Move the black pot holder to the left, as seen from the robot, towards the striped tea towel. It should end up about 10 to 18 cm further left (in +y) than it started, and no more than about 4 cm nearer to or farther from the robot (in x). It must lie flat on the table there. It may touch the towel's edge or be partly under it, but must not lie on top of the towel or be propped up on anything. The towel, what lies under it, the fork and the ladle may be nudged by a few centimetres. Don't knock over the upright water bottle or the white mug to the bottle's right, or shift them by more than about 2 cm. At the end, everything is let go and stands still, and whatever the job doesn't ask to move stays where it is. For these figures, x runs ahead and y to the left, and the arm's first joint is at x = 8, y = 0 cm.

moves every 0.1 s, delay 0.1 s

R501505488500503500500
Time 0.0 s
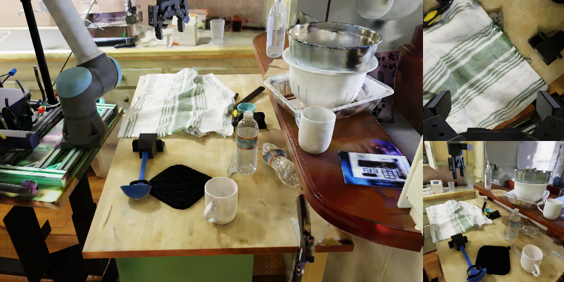C533 R467590546502600501435502424085

R503511476500506500500
R504520458500511501500
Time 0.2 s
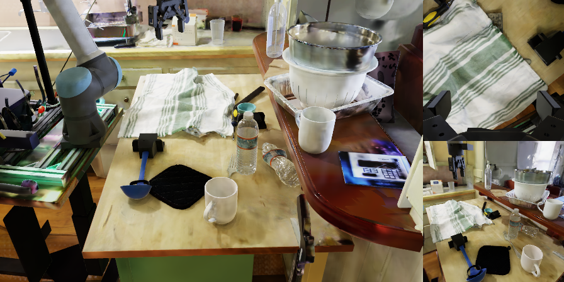C533 R467591544503600501434502425085

R505525450500514501500
R505529444500515501500
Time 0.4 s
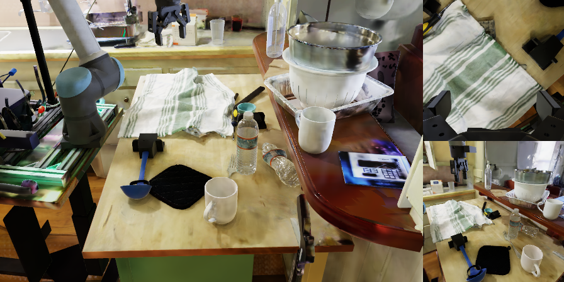C533 R468594537503600501429502430085

R506531444500515501500
R505532445501515501500
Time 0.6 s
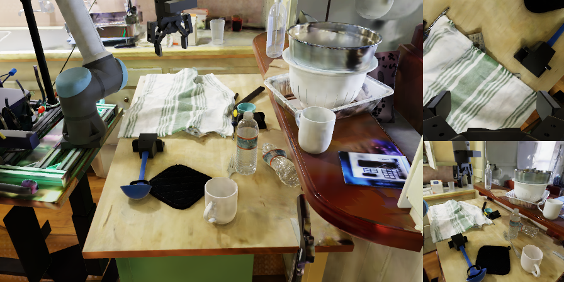C533 R470599526503600500422502437085

R505533445501515501500
R504534446501515501500
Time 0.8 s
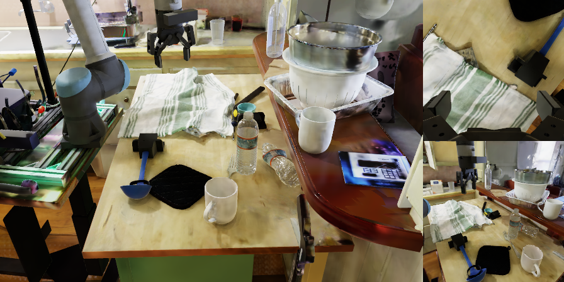C533 R471603519502600500418502443085

R505535447500515501500
R504536448500515501500
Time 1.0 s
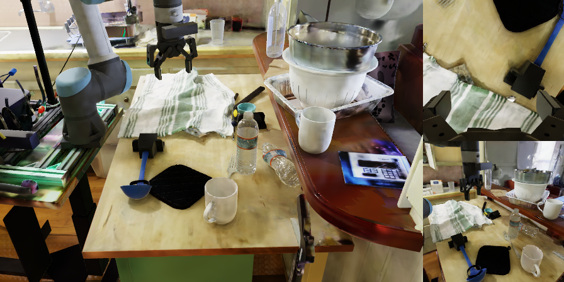C533 R472610507502600500412502453085

R504537448500515501500
R504538448501515501500
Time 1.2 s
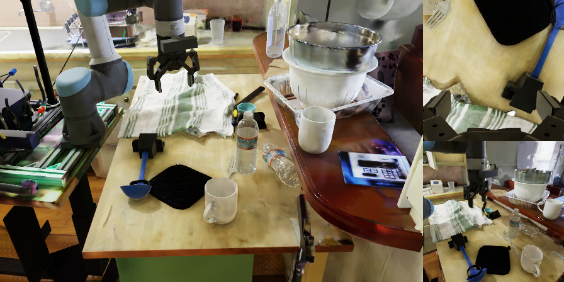C533 R473616497502600499408502461085

R504538449501516501500
R504539450501516501500
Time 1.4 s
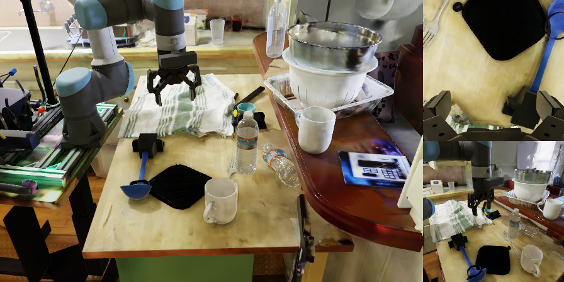C533 R474621490502600499405501468085

R503539451501515501500
R503537455501513501500
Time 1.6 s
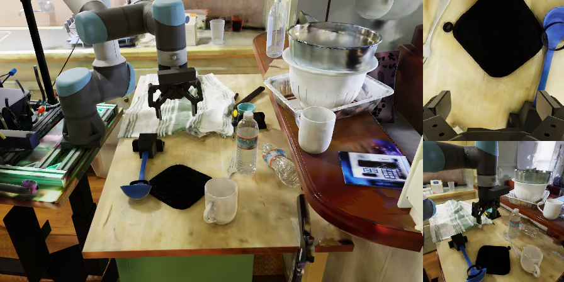C533 R475629478501600500402501480085

R503533459500512501500
R502525469500510501500
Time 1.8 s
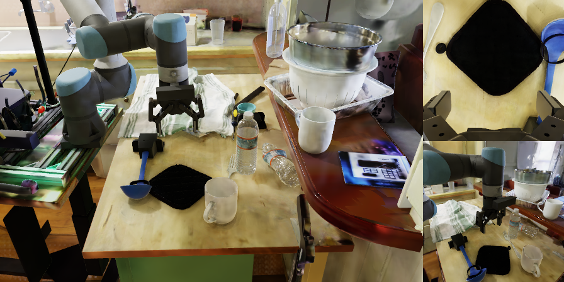C533 R476634472501600500401501486085

R501520476500508501500
R500510488501504501500
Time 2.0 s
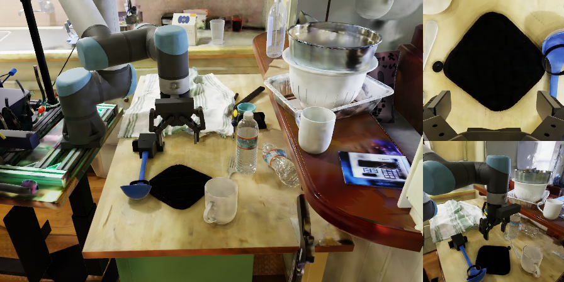C533 R477640465500600500400500493085

R500505495
hold
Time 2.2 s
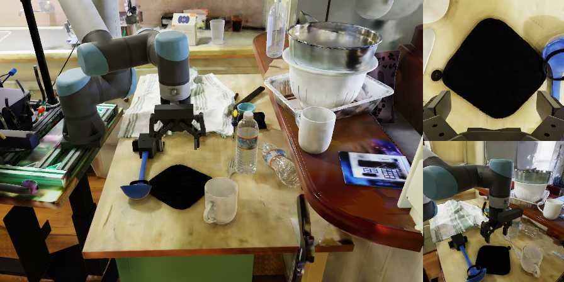C533 R477641463500600500400500496085

hold
hold
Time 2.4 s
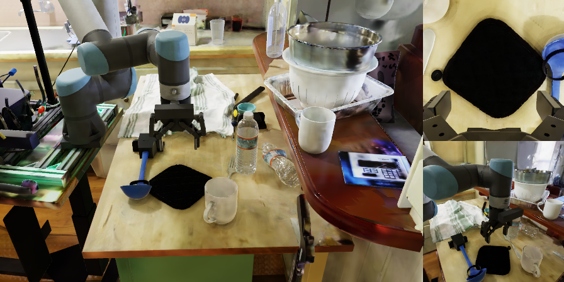C533 R477641463500600500400500496085

hold
R499516496
R499530492
R498550488
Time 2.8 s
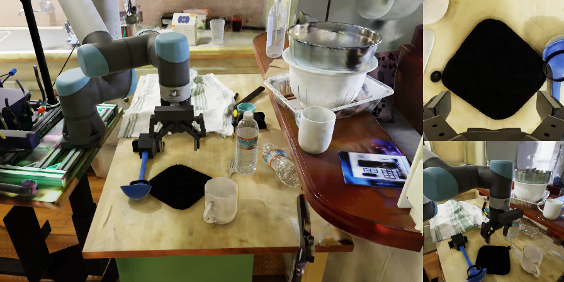C533 R477644462500600500400500496085

R498559488
R498559492
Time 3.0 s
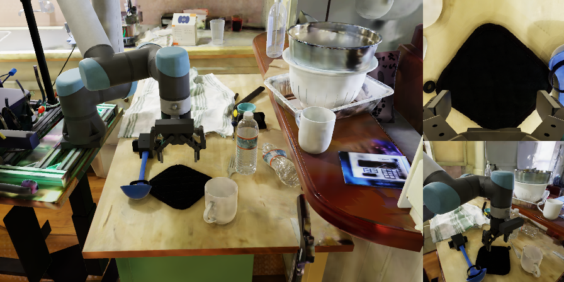C533 R477653459500600500400500496085

R499551496
R499537499
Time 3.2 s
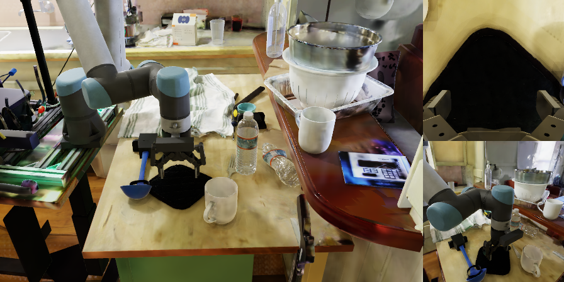C533 R477663458500600500400500496085

R499529500
R499518501
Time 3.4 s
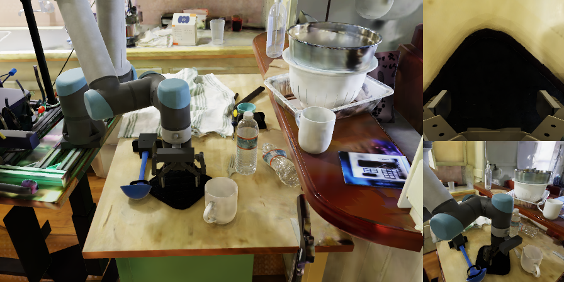C533 R477670457500600500400500496085

R499513501
R499508501
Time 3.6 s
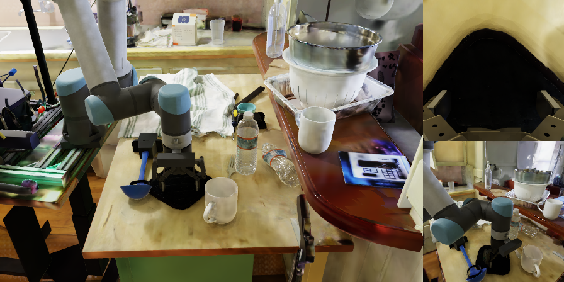C533 R477672457500600500400500496085

R499507501
R499505502
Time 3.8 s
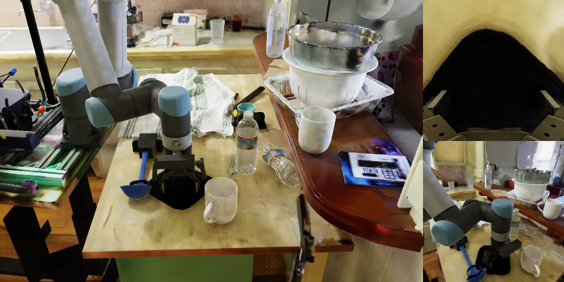C533 R477674457500600500400500496085

R498504502
R498503503
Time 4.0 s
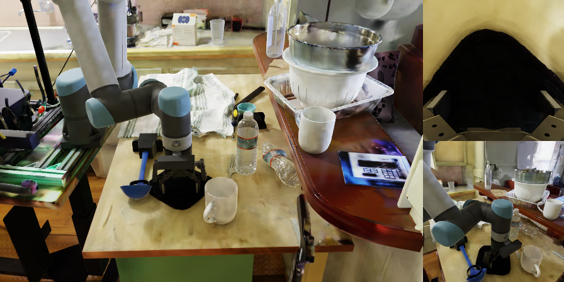C533 R477674457500600500400500496085

R498503503
R498503503
R498503503
R498503503
R498503503
R498503508
R498503513
R500503523
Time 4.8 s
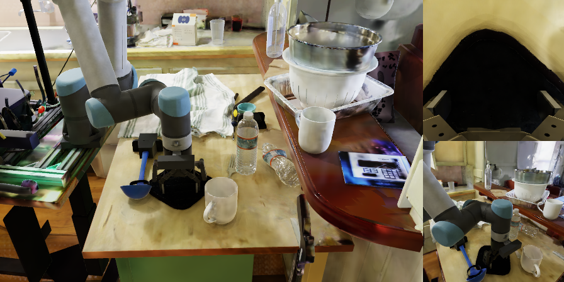C533 R477674458500600500400500496085

R501503529
R504503535
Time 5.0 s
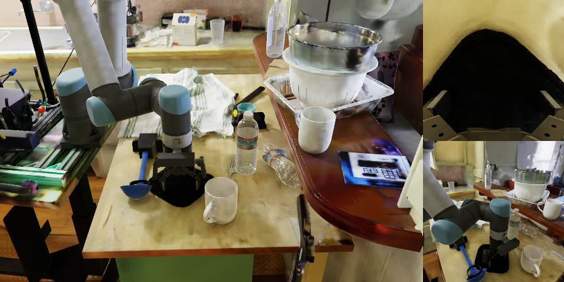C533 R477674461500600499400500496085

R504503537
R506503538
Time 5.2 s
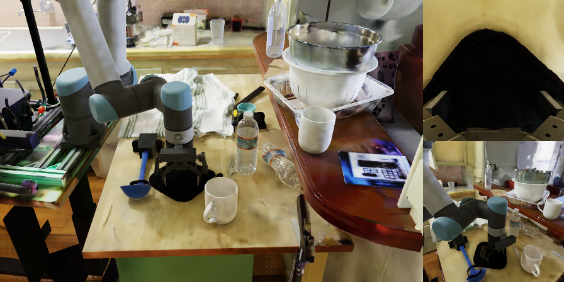C533 R478674466500600500400500496085

R505503538
R504502538
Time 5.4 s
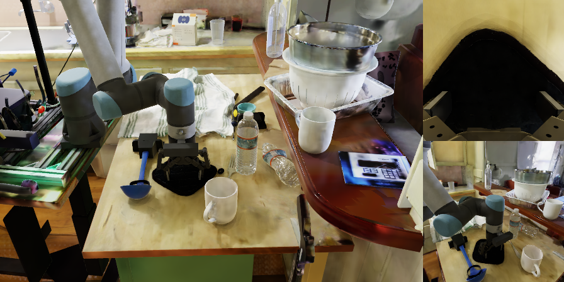C533 R479674471500600500400500496085

R502502538
R500501534
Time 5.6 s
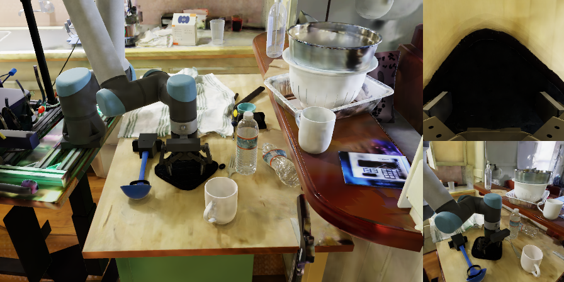C533 R480674479500600500400500496085

R499501531
R498501524
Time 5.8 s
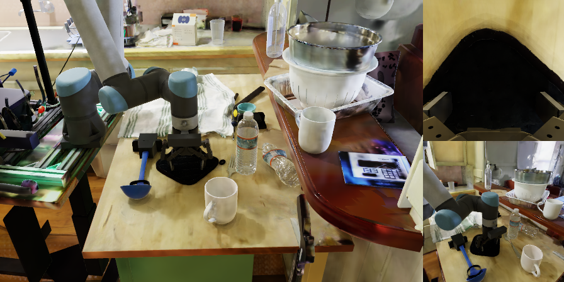C533 R480675483500600500400500496085

R499501520
R499501511
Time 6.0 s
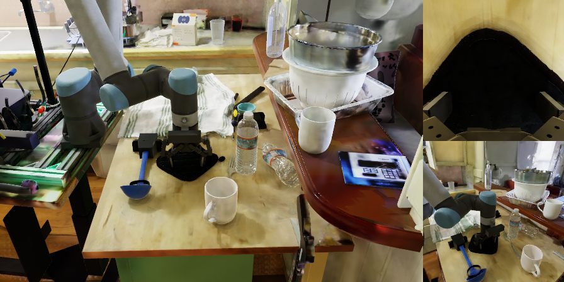C533 R480675488500600500400500496085

R499501507
R499501503
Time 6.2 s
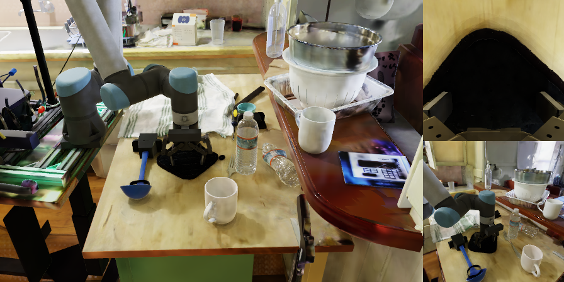C533 R480675489500600500400500496085

R499501503
R499501503
R499501503
R499501503
R499501503
R499491503
R499481503
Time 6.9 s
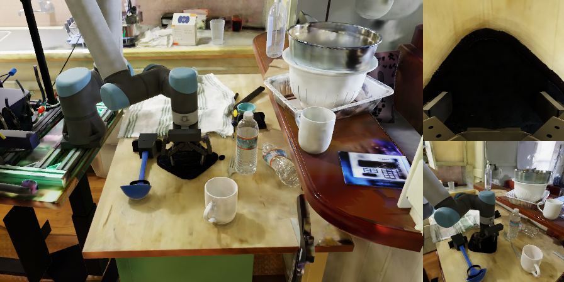C533 R480674490500600500400500496085

R500460502
R501446502
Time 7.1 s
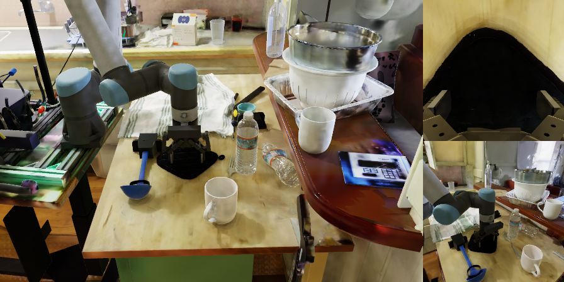C533 R480672490499600500400499496085

R501434501
R501432501
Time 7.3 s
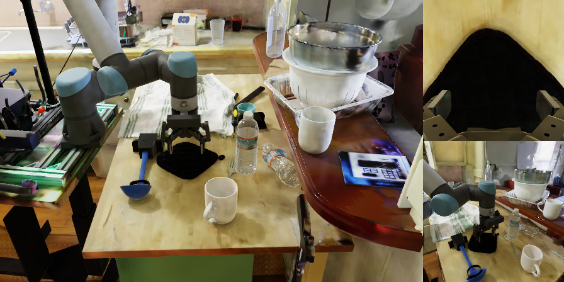C533 R480660490499600501400499496085

R501443501
R501454501
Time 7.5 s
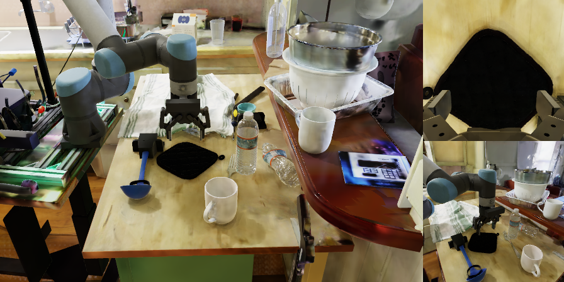C533 R480651490499600501400499496085

R500476501
R501489501
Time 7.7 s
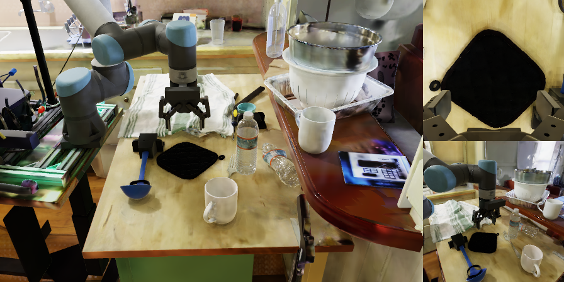C533 R480641490499600501400499496085

hold
hold
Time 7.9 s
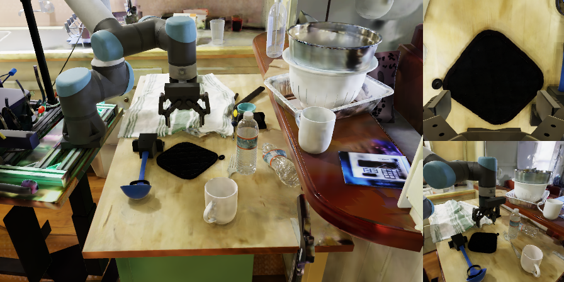C533 R480640490499600500400499496085

hold
hold
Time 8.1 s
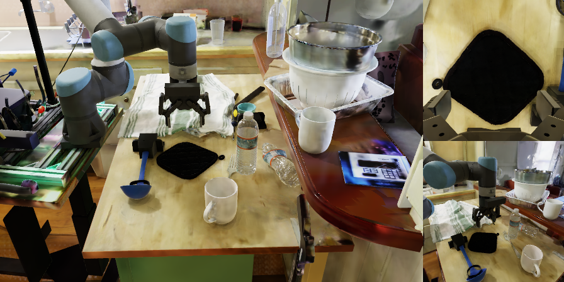C533 R480640490499600500400499496085

hold
hold
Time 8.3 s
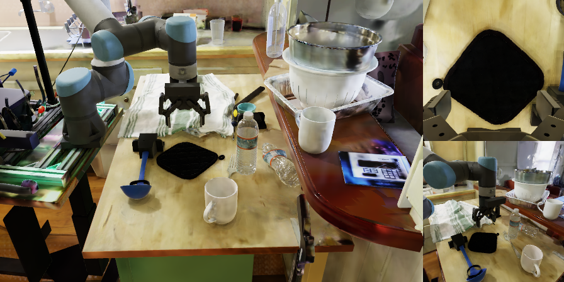C533 R480640490499600500400499496085

hold
hold
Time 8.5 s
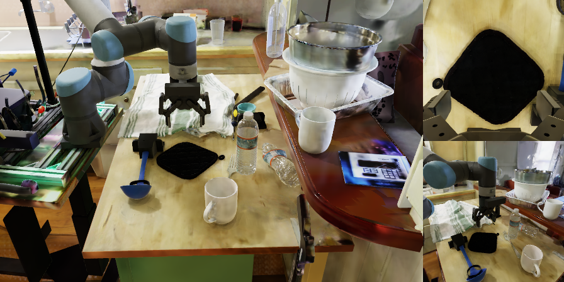C533 R480640490499600500400499496085

hold
hold
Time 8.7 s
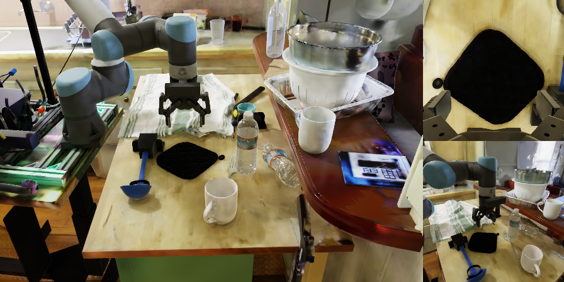C533 R480640490500600500400500496085

hold
hold
